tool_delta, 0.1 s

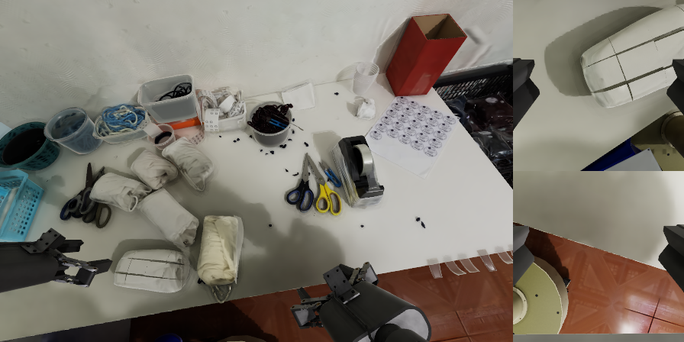R 80 497 26, -17 93 34, 89 0 45, 76. L -395 486 79, 13 96 24, 89 -1 -45, 77. Camera 651, -8 87 48, 100 9 0

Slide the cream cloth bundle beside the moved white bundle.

R500500500500500500501 L497493496502500499501
